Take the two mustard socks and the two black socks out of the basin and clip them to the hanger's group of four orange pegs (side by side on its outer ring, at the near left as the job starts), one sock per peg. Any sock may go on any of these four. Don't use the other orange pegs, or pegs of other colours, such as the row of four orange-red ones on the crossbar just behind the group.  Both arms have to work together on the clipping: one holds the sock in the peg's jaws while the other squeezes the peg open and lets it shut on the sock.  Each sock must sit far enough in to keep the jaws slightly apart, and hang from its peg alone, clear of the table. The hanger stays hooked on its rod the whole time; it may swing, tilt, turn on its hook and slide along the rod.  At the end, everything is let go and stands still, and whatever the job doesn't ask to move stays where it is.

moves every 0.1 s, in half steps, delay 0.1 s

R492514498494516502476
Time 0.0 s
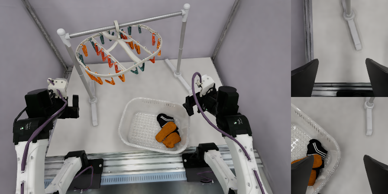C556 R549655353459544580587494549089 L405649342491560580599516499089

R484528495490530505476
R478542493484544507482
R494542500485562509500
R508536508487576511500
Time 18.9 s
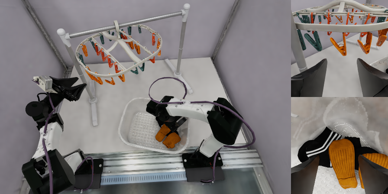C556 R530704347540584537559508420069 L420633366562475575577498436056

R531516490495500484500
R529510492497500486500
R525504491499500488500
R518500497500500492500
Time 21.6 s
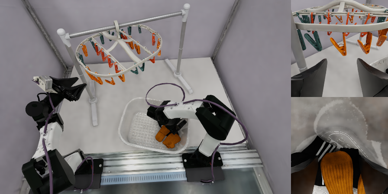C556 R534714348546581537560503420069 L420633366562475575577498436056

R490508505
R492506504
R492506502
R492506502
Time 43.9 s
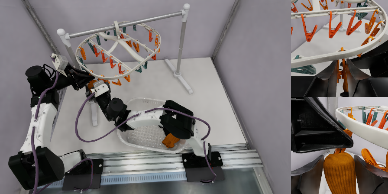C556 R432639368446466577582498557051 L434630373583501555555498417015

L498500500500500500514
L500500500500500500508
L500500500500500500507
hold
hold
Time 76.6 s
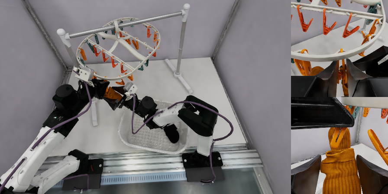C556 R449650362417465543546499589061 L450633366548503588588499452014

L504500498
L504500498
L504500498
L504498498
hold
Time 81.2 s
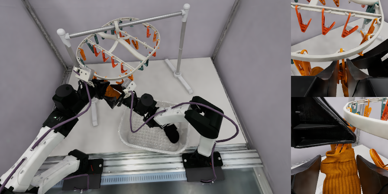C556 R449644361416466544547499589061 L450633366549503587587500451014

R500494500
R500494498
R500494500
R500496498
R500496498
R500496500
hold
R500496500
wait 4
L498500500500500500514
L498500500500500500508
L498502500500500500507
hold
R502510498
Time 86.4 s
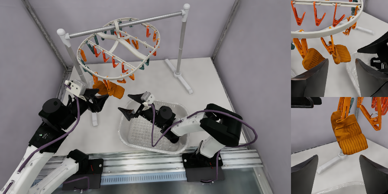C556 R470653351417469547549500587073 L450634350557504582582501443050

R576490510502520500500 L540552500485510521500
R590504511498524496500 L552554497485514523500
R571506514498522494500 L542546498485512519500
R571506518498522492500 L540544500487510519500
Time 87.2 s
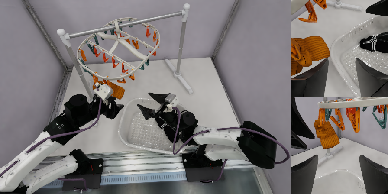C556 R497645350429462560564503577073 L467650348568529567569506428050

R565530520491520483500 L542520496493512516500
R579538523489524479500 L554518493493518516500
R565526520491518483500 L544512495495514514500
R561528518491518483500 L546518497493514516500
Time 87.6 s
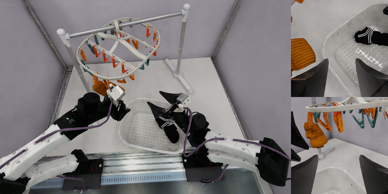C556 R507643350435462565570503572073 L473656347569538562564507424050

R561540520487518479500 L550518495493516514500
R573544520485518479500 L564522496491520516500
R557536513487514481500 L550518497491516514500
R553534511485510483500 L554518497493516512500
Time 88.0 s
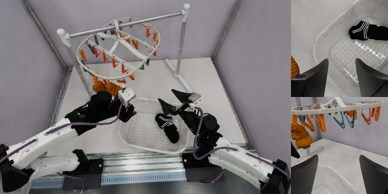C556 R521641352443462573578502562073 L480661347570547554557508419050

R547542511481508481500 L558518497493516510500
R565530512483510483500 L572524496493518510500
R552512505489506489500 L560518497496516508500
R546504501488502491500 L564516502496514506500
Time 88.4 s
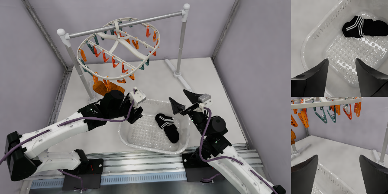C556 R533644354451467581585500552073 L488668346569555546551507414050

R548496497488500493500 L570510506498516502500
R568486496490504495500 L586514509496518504500
R551480491494500498500 L570512506498516502500
R537482486492492498500 L570514504498516504500
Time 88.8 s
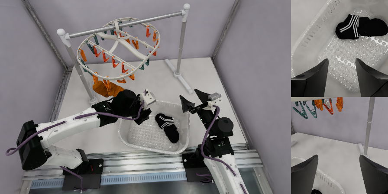C556 R547645356461471587591500541073 L496675347568561539545506411050

R533484484492488498500 L572512504498516502500
R557478487494498498500 L588516507496518504500
R539472488498494498500 L572516504496516504500
R525472487498488498500 L568522502494516506500
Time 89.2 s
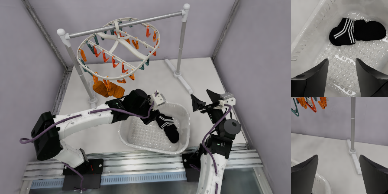C556 R559645356469474592595501532073 L506680348568566533540505408050

R531474490498488496500 L570522500494516506500
R560474495496500496500 L582526501494518508500
R548482497 L564526496494516508500
R514492497496490498500 L558538493491518512500
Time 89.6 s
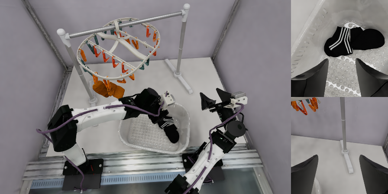C556 R571642356474475593596502527073 L517686350567569526533504406050

R488494493500488496500 L556542493489520513500
R486498495500490496500 L564540498489520511500
R496504500496496502500 L558554493489518511500
R502506502496498504500 L543558488489516511500
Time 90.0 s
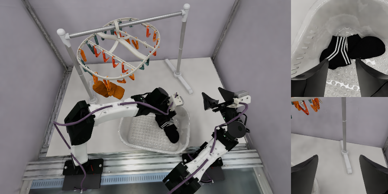C556 R568640355468474591595497533073 L525691351566572520528502404050

R506508504494498506500 L535552490491512510500
R508508504494500506500 L527532492494510506500
R508508504496500506500 L522524493496510504500
R508504504 L520520493496508502500
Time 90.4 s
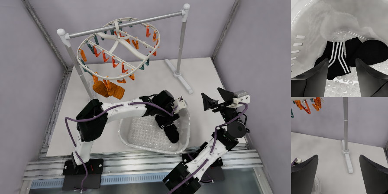C556 R568640355467475591594498534073 L529700351563576515524500403050

R506502502 L520520493496508502500
R506502502 L518522493496508502500
R504500500 L518518495498508500500
L520512495498508498500
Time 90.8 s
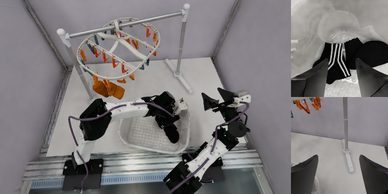C556 R568641355467476591594500534073 L529704351562578513523499403050

L522510497498506498500
L524510499498506498500
L522508499498506498500
L520502497500506498500
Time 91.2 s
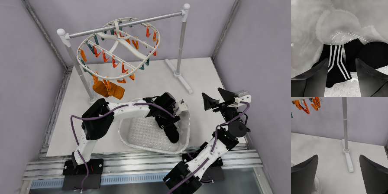C556 R569641355468476591594500534073 L530707351561578512522498402050

L518496497500506496500
L516492497500506496500
L516492497500504496500
L516492497
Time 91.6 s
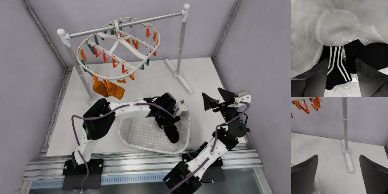C556 R569641355467475591594500534073 L531707351561578512521498402050

L514494497
L510498495
L504502494
L500504496
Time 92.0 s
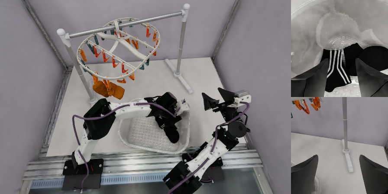C556 R569641355467475591594500534073 L533706351563577511520498402050

hold
hold
hold
hold
L512512505500500500466
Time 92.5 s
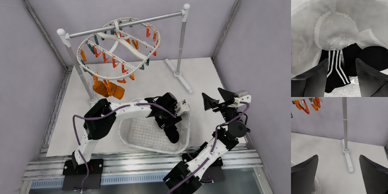C556 R569641355467475591594500534073 L533707351563577510519498402050

L527522510500498500466
L539532512500498500475
L543540513500496502500
L530536508
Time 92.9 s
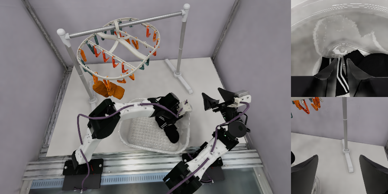C556 R569641355467475591594500534073 L538711352562578510519497402017

L516530507
L502526506502494500500
L498524508502492498500
L486522503502492500500
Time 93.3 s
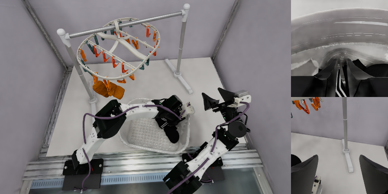C556 R569641355467475591594500534073 L540714352563577509518497402017

L472524498500492502500
L450526491498492504500
L441514489498492502500
L427512484498494506500
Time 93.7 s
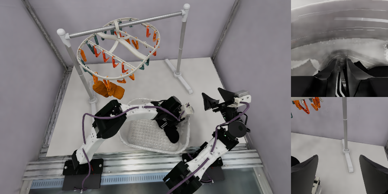C556 R569641355467475591594500534073 L540716352565575511518499402017

L419512477495494510500
L433494484493496512500
L444476493495496514500
L446466503495498516535
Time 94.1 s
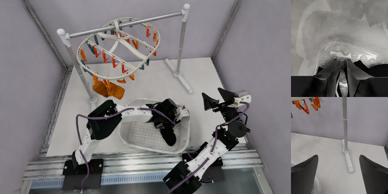C556 R569641355467475591594500534073 L534716349565575510518498402017

L439456513495498518535
L445456519497500516526
L451458521497500514500
L457464518499502512500
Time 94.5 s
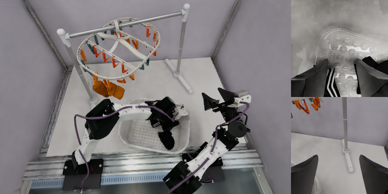C556 R569641355467475591594500534073 L529714349558581508517497402051

L461468512497502512500
L463470512499502510500
L471472512500500506500
L475474511
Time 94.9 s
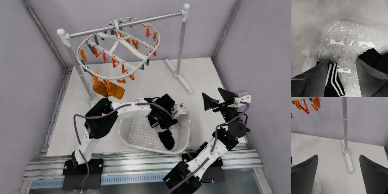C556 R569641355467475591594500534073 L525713350554584506515497401051

L479476509
L483474509
L485472511
L487472511
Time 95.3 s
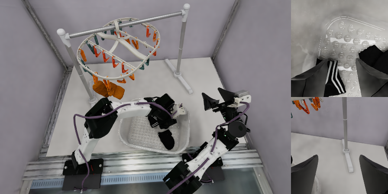C556 R569641355467475591594500534073 L524713350552585505515497401051

L489472509
L494474508
L498482502
L500494498
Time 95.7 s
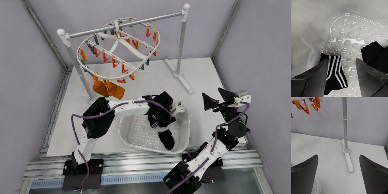C556 R569641355467475591594500534073 L523710352553585507516498401051

L500506498
L498510498
L500510498
L500510498
L500510498
L500510498
L500510498
L500508498
L500508498
L500508498
L500508498
L500508498
L500508498
L500508498
L500508498
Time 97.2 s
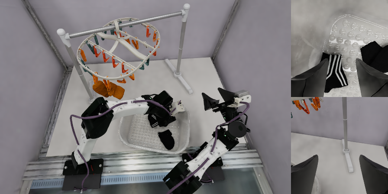C556 R569641355468475591594500534073 L523709352554584507516498401051

L500504498
hold
hold
hold
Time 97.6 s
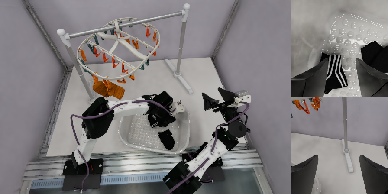C556 R569641355468475591594500534073 L523710352553584507516498401051

L496502504502506500500
L490506507506512500500
L487508509508520500500
L483510511510522501500
L479516511510522501500
L477520511508520502500
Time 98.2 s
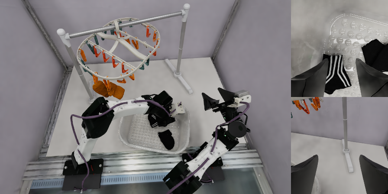C556 R569641355468475591594500534073 L522710352554584505507501400051

L483520509506514500500
L492518508504510498500
L492522506
L492526504
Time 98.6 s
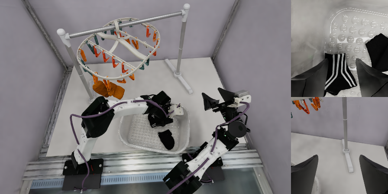C556 R569641355468475591594500534073 L521712353554584504501504400051

L494530506
L492532504
L492528504
L490520503
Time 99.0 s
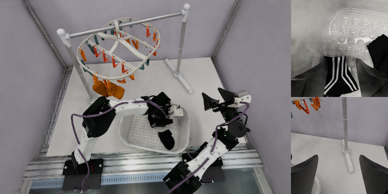C556 R569641355468475591594500534073 L522714353554584503500504400051

L492514504
L490512503
L490512503
L488512503
